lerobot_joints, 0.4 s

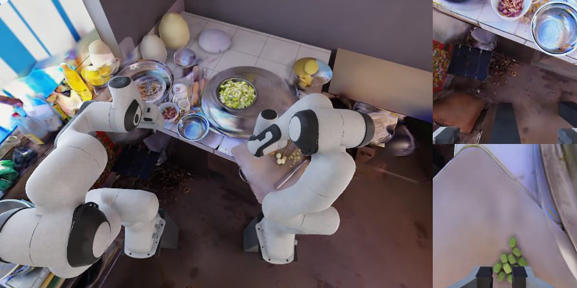R joints -12 16 18 -151 -20 163 -3, 408 -239 69, -3 -2 -100, 96 -28 -2, 16. L joints -1 -39 0 -158 0 119 46, 329 304 321, 0 1 -100, -3 -100 -1, 78. Camera -176 -14 1142, 48 0 -88, 4 -100 2
{"right_j1.pos": -11.8, "right_j2.pos": 15.7, "right_j3.pos": 17.9, "right_j4.pos": -150.9, "right_j5.pos": -20.4, "right_j6.pos": 163.5, "right_j7.pos": -3.4, "right_grip.pos": 20, "left_j1.pos": -1.0, "left_j2.pos": -38.9, "left_j3.pos": -0.2, "left_j4.pos": -158.1, "left_j5.pos": 0.2, "left_j6.pos": 119.2, "left_j7.pos": 45.7, "left_grip.pos": 100}

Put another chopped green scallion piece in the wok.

{"right_j1.pos": -10.7, "right_j2.pos": 18.5, "right_j3.pos": 16.6, "right_j4.pos": -149.2, "right_j5.pos": -21.6, "right_j6.pos": 166.0, "right_j7.pos": -2.1, "right_grip.pos": 22, "left_j1.pos": -1.0, "left_j2.pos": -38.9, "left_j3.pos": -0.2, "left_j4.pos": -158.1, "left_j5.pos": 0.2, "left_j6.pos": 119.2, "left_j7.pos": 45.7, "left_grip.pos": 100}
